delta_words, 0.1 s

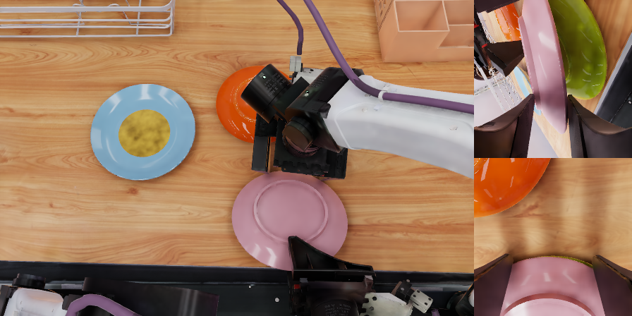R 83 681 234, 3 97 25, 99 0 -12, 84. L 78 636 91, 1 56 83, -2 83 -56, 30. Camera 698, -1 94 35, 100 1 0

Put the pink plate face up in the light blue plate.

R right 4 up 4 near 1 tipnear 5 tipright 1 L left 1 up 43 away 16 tipaway 4 close 22
